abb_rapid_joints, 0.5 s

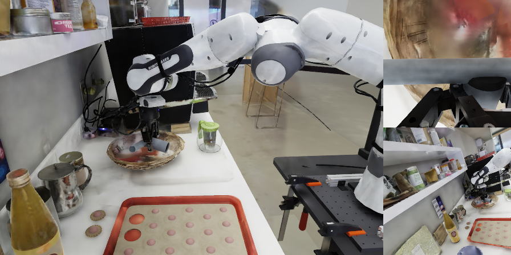R joints -14 68 -30 -56 35 108 152, 655 -358 63, -6 15 -99, -27 -95 -13, 44. Camera 559 551 514, -6 -92 -38, -100 6 0
MoveAbsJ [-14.5,67.5,-30.2,-55.6,34.8,108.5,152.2], vmax, fine, tool0;
g_MoveTo 43.8;

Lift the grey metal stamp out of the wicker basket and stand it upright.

MoveAbsJ [-10.1,56.3,-31.1,-72.4,37.0,116.4,145.0], vmax, fine, tool0;
g_MoveTo 3.3;
